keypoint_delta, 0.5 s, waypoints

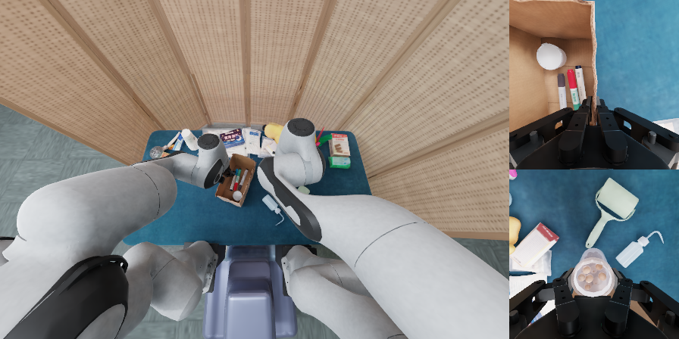R 124 645 243, 0 100 1, -9 1 -100, 52. L -142 744 254, 0 100 0, -94 0 34, 4. Camera 874, 1 93 36, 100 -1 0

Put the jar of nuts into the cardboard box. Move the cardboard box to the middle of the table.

R436472495499501456501499536 L500478504471501512530501490
